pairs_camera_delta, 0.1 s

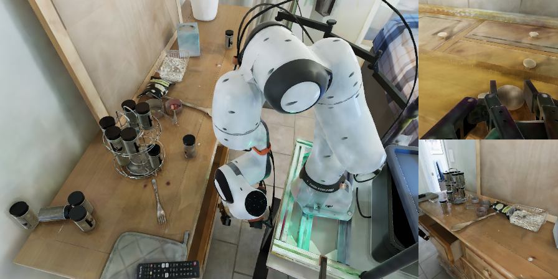R 57 266 1041, -20 26 94, -19 93 -30, 36. Camera 1074, 0 -64 -77

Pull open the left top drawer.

position x=+41 y=+8 z=-5 rotation rx=-4.1 ry=+6.9 rz=-1.6 grip=-36
